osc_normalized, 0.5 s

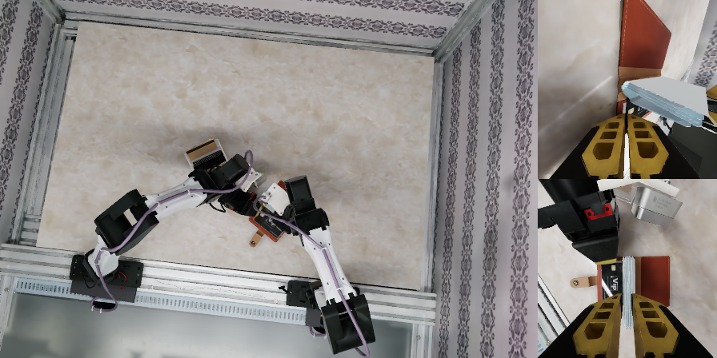R 215 -161 79, 16 37 -92, 84 -54 -7, 10. L 214 -92 17, -27 -65 -71, -28 -65 71, 0. Camera 55 -150 1451, 18 2 -98, 11 -99 0

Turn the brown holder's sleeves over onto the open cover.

[0.042, -0.018, 0.005, 0.049, 0.077, -0.003, 0.76, -0.001, -0.002, 0.000, 0.000, 0.000, 0.006, 1.00]
